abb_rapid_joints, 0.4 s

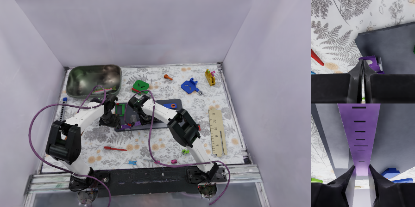R joints 46 131 105 -67 11 -55, 327 -56 30, 10 -18 -98, 97 21 6, 24. L joints -20 103 68 -58 1 -95, 275 168 44, -5 0 -100, 97 -24 -5, 0. Camera -81 -27 966, 48 -3 -88, -4 -100 1
T_ROB_R: MoveAbsJ [45.9,131.2,104.7,-66.9,10.8,-55.4], vmax, fine, tool0;
T_ROB_R: g_MoveTo 23.6;
T_ROB_L: MoveAbsJ [-19.7,102.5,67.8,-57.9,0.6,-95.0], vmax, fine, tool0;
T_ROB_L: g_MoveTo 0.0;

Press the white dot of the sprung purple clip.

T_ROB_R: MoveAbsJ [45.8,131.4,103.6,-69.5,11.1,-56.4], vmax, fine, tool0;
T_ROB_R: g_MoveTo 0.0;
T_ROB_L: MoveAbsJ [-19.6,100.9,68.4,-57.8,0.3,-95.0], vmax, fine, tool0;
